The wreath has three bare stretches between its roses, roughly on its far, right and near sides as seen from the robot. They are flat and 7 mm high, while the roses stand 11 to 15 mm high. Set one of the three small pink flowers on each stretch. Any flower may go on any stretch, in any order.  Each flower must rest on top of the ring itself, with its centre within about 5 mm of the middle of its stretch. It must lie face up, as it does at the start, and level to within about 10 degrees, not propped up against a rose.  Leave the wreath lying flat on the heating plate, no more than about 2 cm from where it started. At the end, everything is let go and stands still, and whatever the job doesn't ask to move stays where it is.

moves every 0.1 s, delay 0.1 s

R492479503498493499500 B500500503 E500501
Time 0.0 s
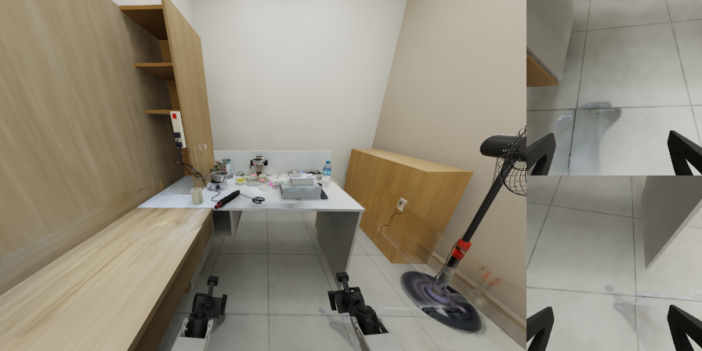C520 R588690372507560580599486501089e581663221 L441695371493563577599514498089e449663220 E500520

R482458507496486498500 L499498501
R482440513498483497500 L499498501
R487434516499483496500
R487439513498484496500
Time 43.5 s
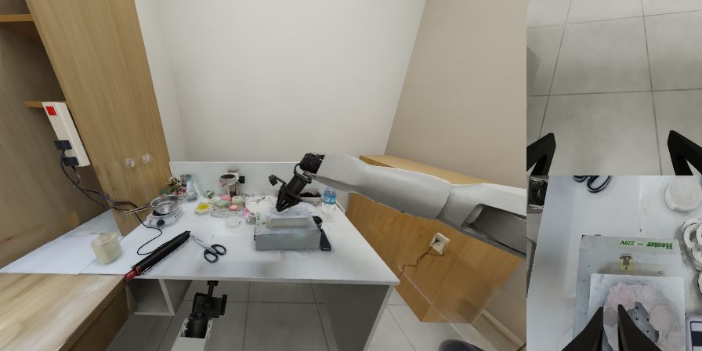C519 R514581380446584497494500600011e622549308 L441690368492563577599514498089e450658217 E500520

R500503500
R500502500
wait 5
R500500500500500499514
R500500500500500500510
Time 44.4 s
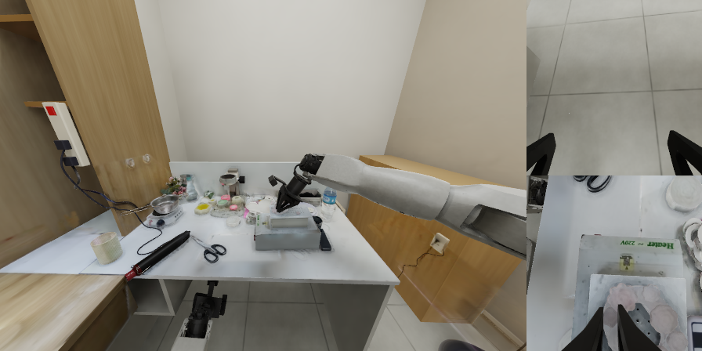C519 R514581380446584496494500600012e621549308 L441690368492563577599514498089e450658217 E500520

R500500499500500500507
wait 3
R500495501
R500491502
R500484502
R500478502
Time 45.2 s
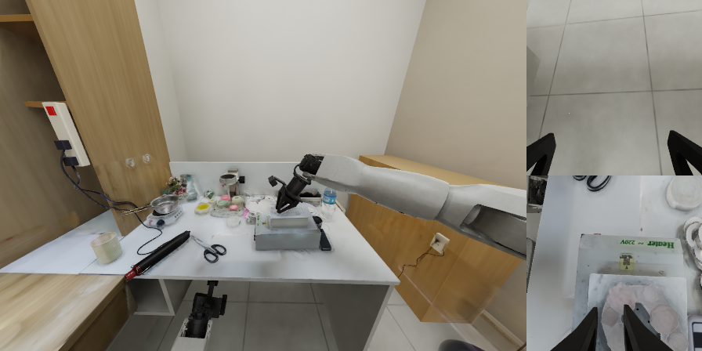C519 R514581380446584496494501600020e621547308 L441690368492563577599514498089e450658217 E500520

R509478500501499496508
R520482498502498493508
R528488499502497492505
R529492498501497492500
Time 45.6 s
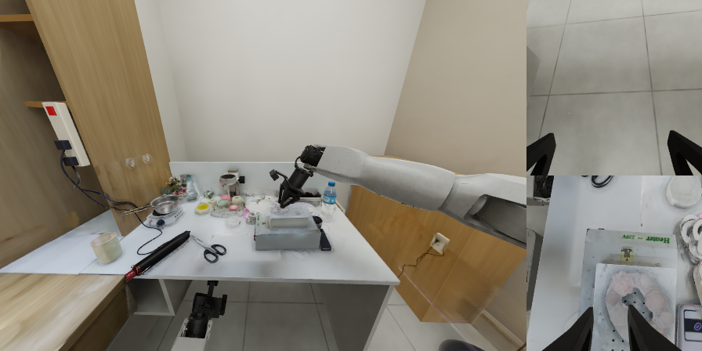C519 R519574379453588495490500600027e622542307 L441690368492563577599514498089e450658217 E500520

R532496499501498492500
R529498499502498493500
R520498500502498495500e507501496
R514503499501498495500e503505499
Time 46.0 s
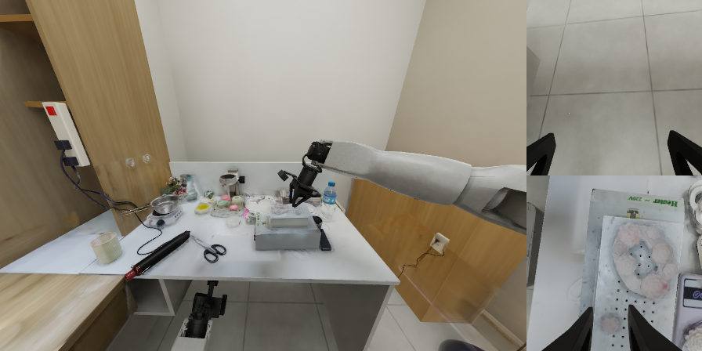C519 R530574379463593496488499599027e625538305 L441690368492563577599514498089e450658217 E500520

R509508498500498495500
R509515497499498494500
R505509498500499497500
R500504499
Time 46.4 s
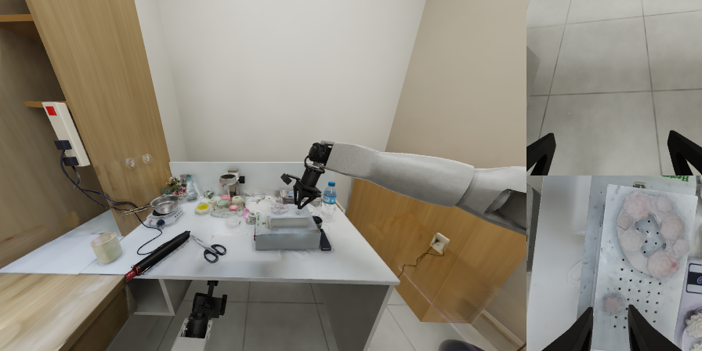C519 R534578379469595495486500599027e625539305 L441690368492563577599514498089e450658217 E500520

R498504500
R499506500
R499507500e499509502
R499508500e499511502
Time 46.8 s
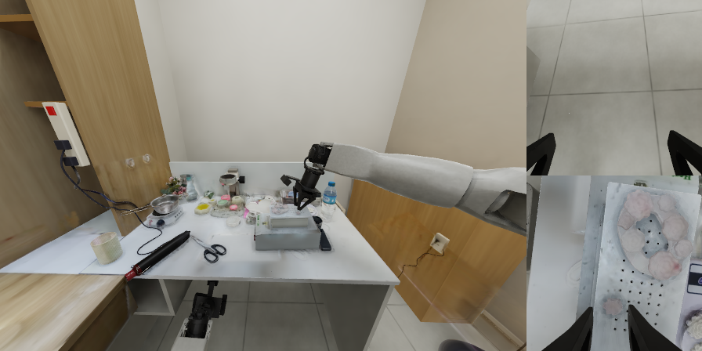C519 R533578380468595496486499599027e625540305 L441690368492563577599514498089e450658217 E500520

R498509499
R500507498
R500503499
hold
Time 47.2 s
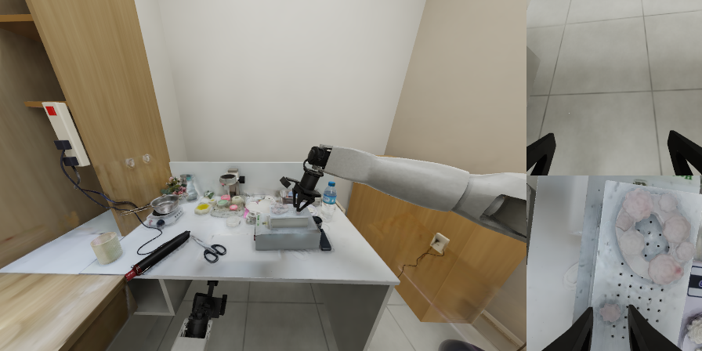C519 R533580380468595496485499599027e625542305 L441690368492563577599514498089e450658217 E500520

hold
R500504500
R500506500
R499508500
R499509500
R499508500
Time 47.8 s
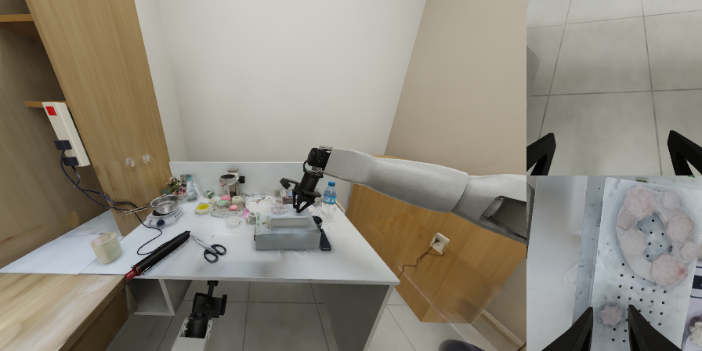C519 R533582380468595496486500599027e625543305 L441690368492563577599514498089e450658217 E500520

R500507500
R500506500
R500506499
R500504499
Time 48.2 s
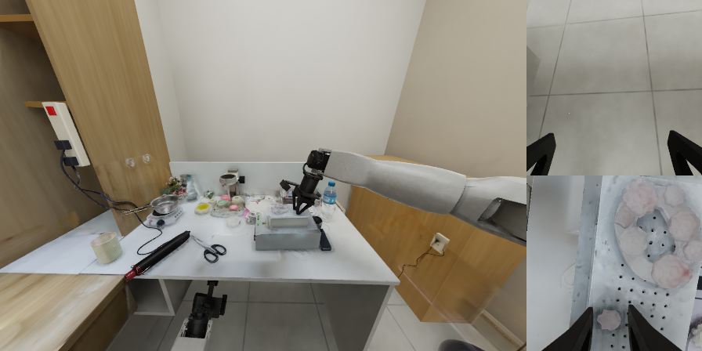C519 R532584380468595496486500599027e625544305 L441690368492563577599514498089e450658217 E500520

R500503499
hold
hold
R501501500
R502501500
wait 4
R502500500
R502499500
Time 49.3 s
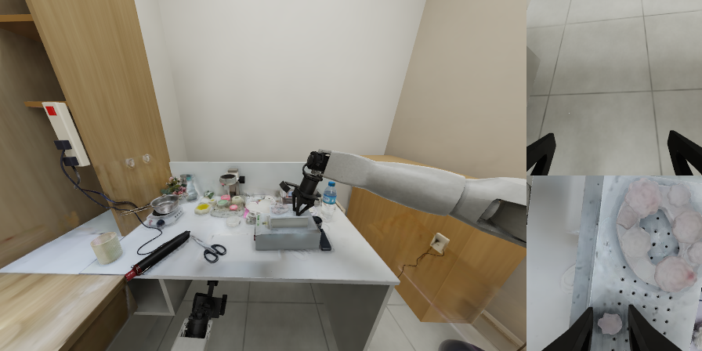C519 R533584380468595496485500599027e625544305 L441690368492563577599514498089e450658217 E500520

R502499500
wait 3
R501499501500500500479
R500500501500500500479
R500500501500500500490
hold
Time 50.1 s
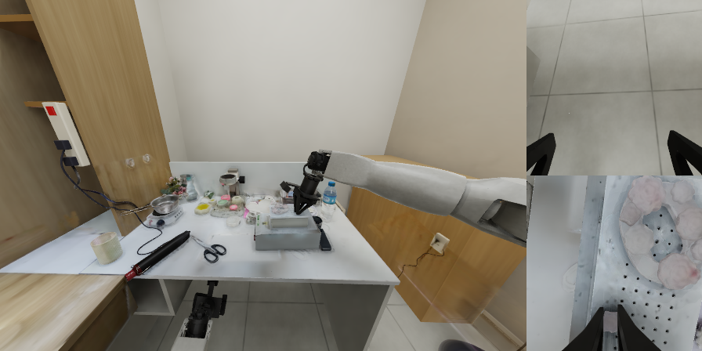C519 R533584379468595495485500599011e626544305 L441690368492563577599514498089e450658217 E500520

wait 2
R499496501
R499491502
R500484502
R500476502
R496475501501492500490
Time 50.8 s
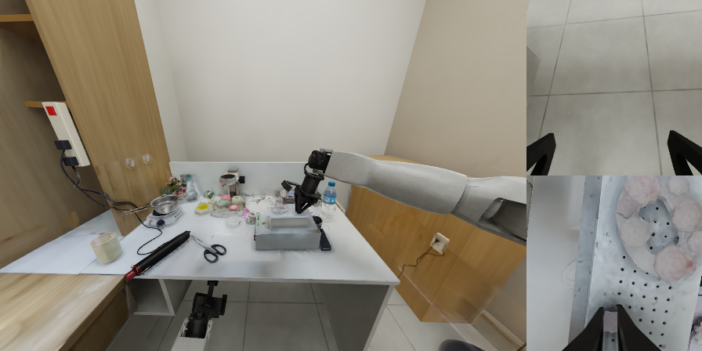C519 R535582380469595495486501599011e625542306 L441690368492563577599514498089e450658217 E500520

R493477500501484500490
R489482500500482500490
R487484500500482500490
R485488501500482500490
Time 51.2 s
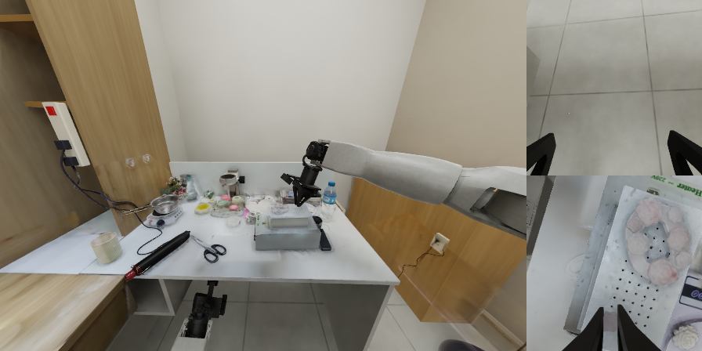C519 R532575380471595488463500593011e620539308 L441690368492563577599514498089e450658217 E500520

R483489502500481500490
R482494502500481500490
R481498502500482500490
R484504501499482501490
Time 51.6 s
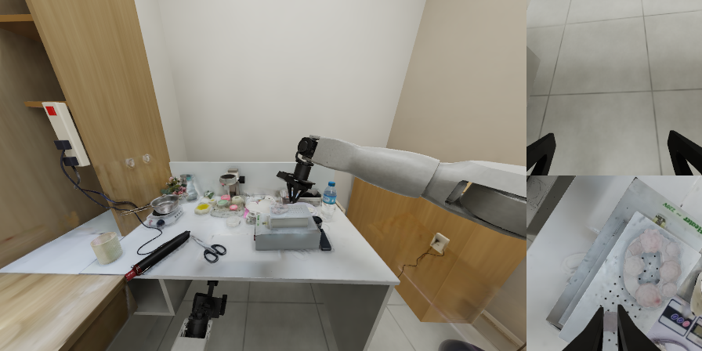C519 R527572382475595482440499580011e612538312 L441690368492563577599514498089e450658217 E500520

R488506500499484501490
R493509499499489500490e489498504
R496509499499496500490e495496501
R498505501
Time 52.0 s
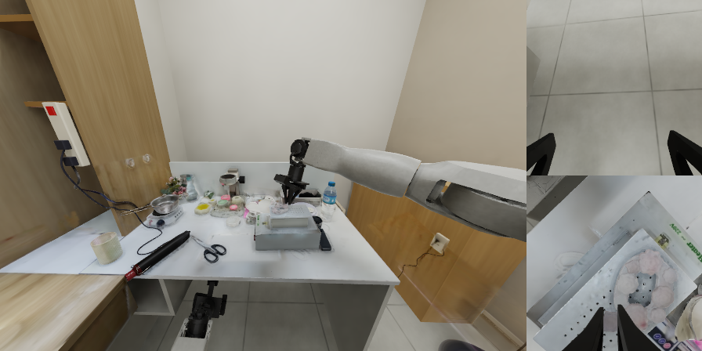C519 R524578382479595477428501569011e608539314 L441690368492563577599514498089e450658217 E500520

R496499501
R497500501
R497502500
R497504500
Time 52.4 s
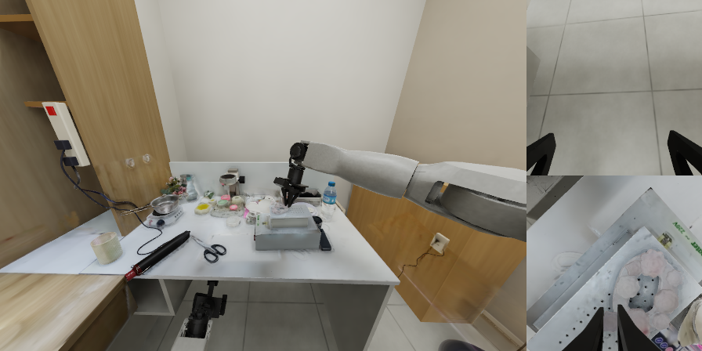C519 R524578382478595478428499569011e607539314 L441690368492563577599514498089e450658217 E500520

R497502500
R498500499
R498500499
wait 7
R499502501
R498505501
R497506501
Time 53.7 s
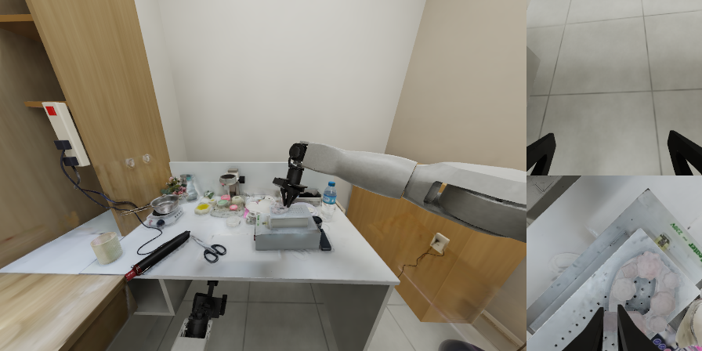C519 R523579382478595478428499569011e607539314 L441690368492563577599514498089e450658217 E500520

R497506501
R497505501
R498505501
R499505501
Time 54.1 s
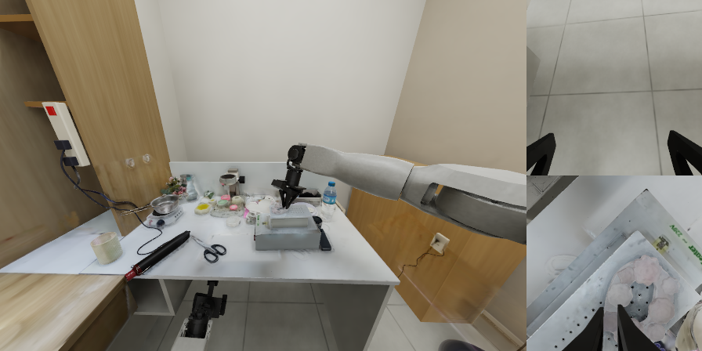C519 R522581383478595478428499569011e606540315 L441690368492563577599514498089e450658217 E500520

R500505500
R501503500
hold
hold
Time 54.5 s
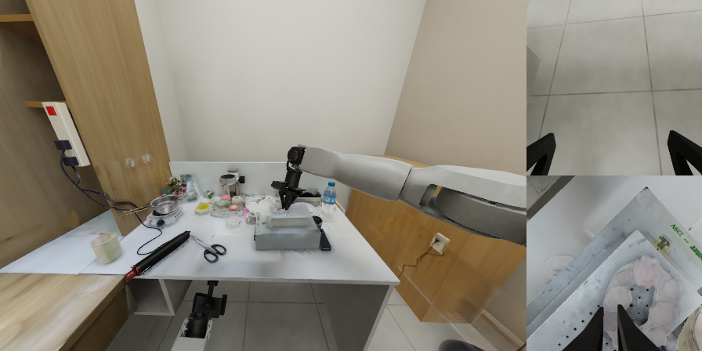C519 R521582383478595478428499569011e606540315 L441690368492563577599514498089e450658217 E500520

hold
R501500501500500500514
R500500500500500500510
R500501500500499499508
hold
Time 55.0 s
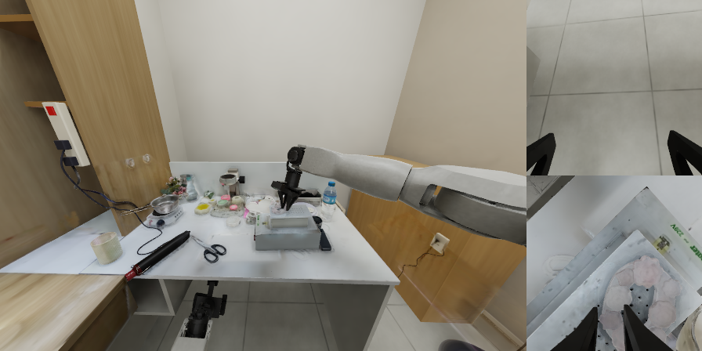C519 R522582383478595478428499569020e606540315 L441690368492563577599514498089e450658217 E500520

hold
hold
R499494501
R499490502
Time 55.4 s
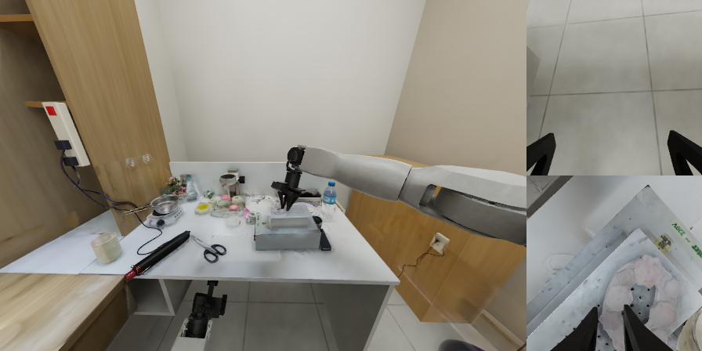C519 R522582383478595478428500569020e605540315 L441690368492563577599514498089e450658217 E500520

R500484502
R500479501
R499478501499507503525
R499482502498514506525
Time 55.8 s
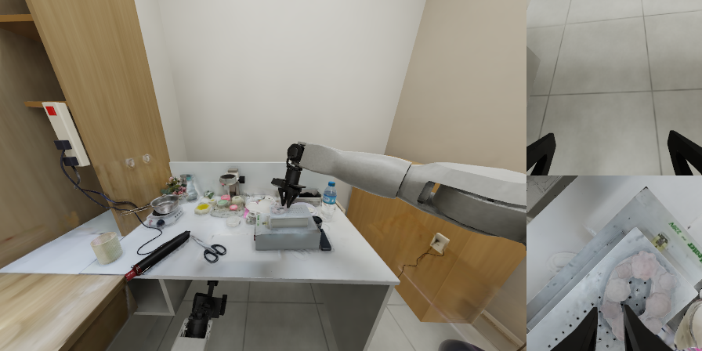C519 R521576383477595477429500571031e605539315 L441690368492563577599514498089e450658217 E500520

R502488503497517506514
R508490503496517506500
R508490504496517506500
R506490504497517506500
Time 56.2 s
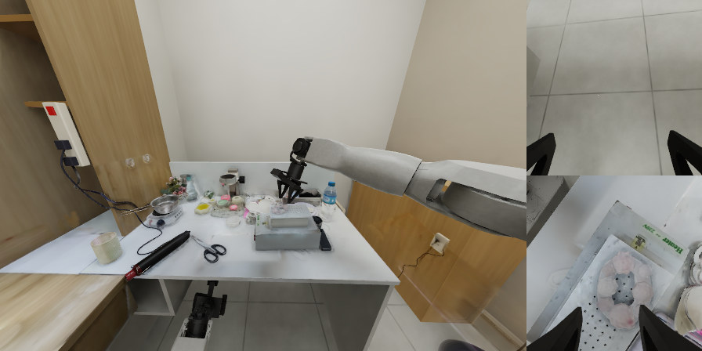C519 R521571385464591480449498586044e609538313 L441690368492563577599514498089e450658217 E500520

R506493504497515506500
R507497503497513505500
R508500504497511504500
R507503504497510504500
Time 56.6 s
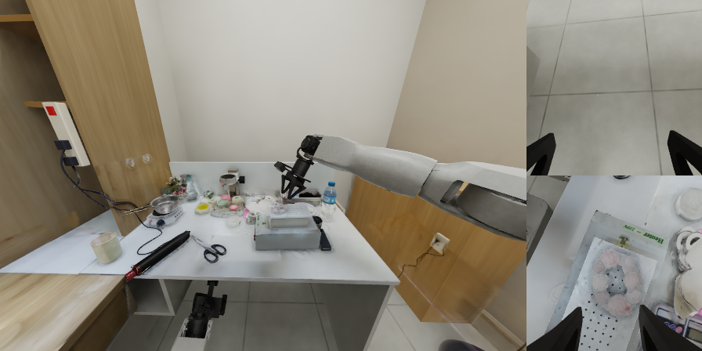C519 R523569387454587485466498594044e614540311 L441690368492563577599514498089e450658217 E500520

R506505504498511504500
R506506503497511504500
R505504500498506502500
R503503500
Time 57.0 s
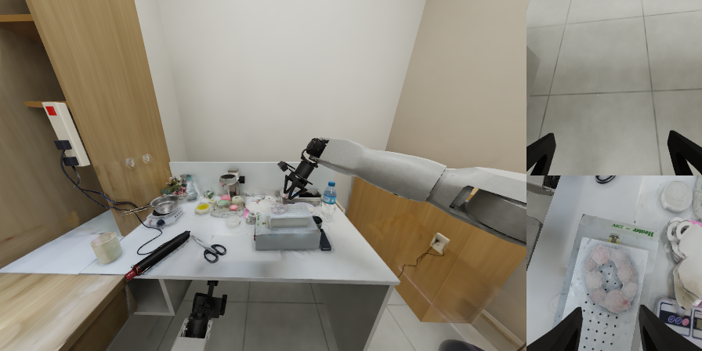C519 R524570388448585489479500598044e617542310 L441690368492563577599514498089e450658217 E500520

hold
hold
hold
hold
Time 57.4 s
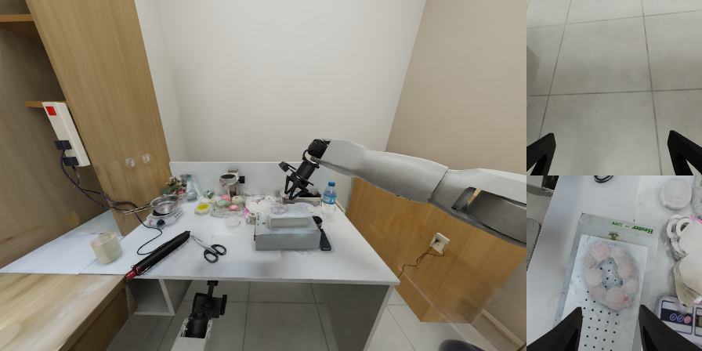C519 R525570388448585489479499598044e618542309 L441690368492563577599514498089e450658217 E500520

hold
hold
hold
hold
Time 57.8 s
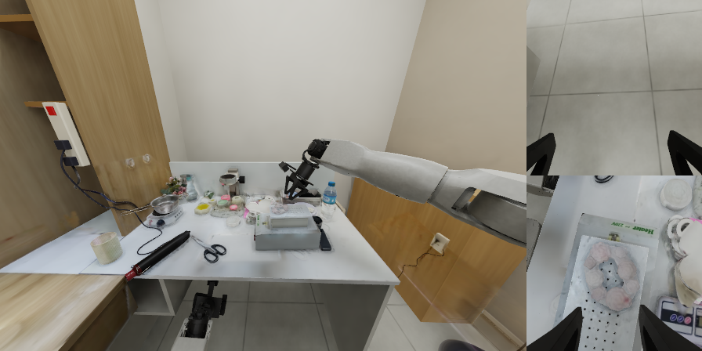C519 R524570388448585489479499598044e618542309 L441690368492563577599514498089e450658217 E500520

hold
hold
hold
hold
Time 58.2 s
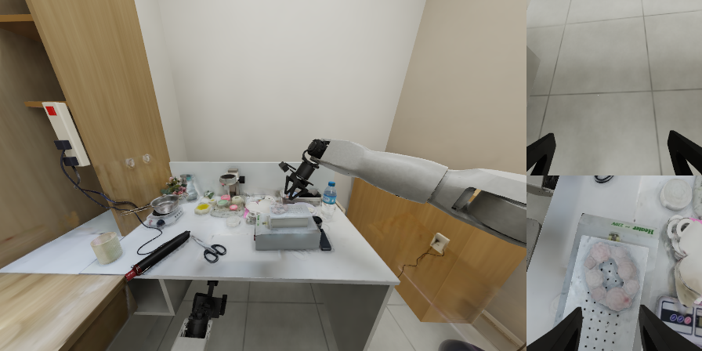C519 R524570388448585489479499598044e618542309 L441690368492563577599514498089e450658217 E500520

done
